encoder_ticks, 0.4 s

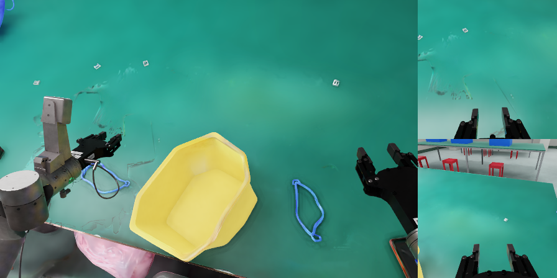R joints -20 29 28 -125 26 36 29, 452 -309 246, 89 35 -28, 36 -93 -1, 41. L joints 12 18 6 -129 -35 56 30, 446 248 127, 81 1 -58, 2 -100 1, 35. Camera 185 -166 706, 45 26 -86, 27 -95 -14
1819,2378,2363,627,2347,2455,2381,41,2190,2251,2120,585,1649,2686,2387,35

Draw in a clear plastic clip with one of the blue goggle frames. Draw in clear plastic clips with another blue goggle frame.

1693,2354,2329,695,2318,2315,2461,40,2288,2118,2174,589,1706,2564,2606,34
